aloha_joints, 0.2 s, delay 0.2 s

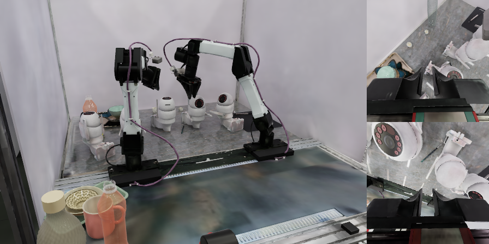R joints 39 118 124 -84 -2 13, 299 -45 206, 15 15 -98, 44 -89 -7, 29. L joints -17 96 80 -16 25 19, 441 104 227, 61 -63 -48, -74 -67 -6, 25. Camera -951 423 584, 88 -30 -37, -32 -95 0
[-0.302, 1.681, 1.397, -0.276, 0.431, 0.332, 0.29, 0.681, 2.052, 2.157, -1.472, -0.026, 0.228, 0.34]

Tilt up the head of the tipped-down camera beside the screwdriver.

[-0.423, 1.590, 1.287, -0.142, 0.157, 0.192, 0.29, 0.482, 2.169, 2.447, -1.485, -0.379, -0.320, 0.35]
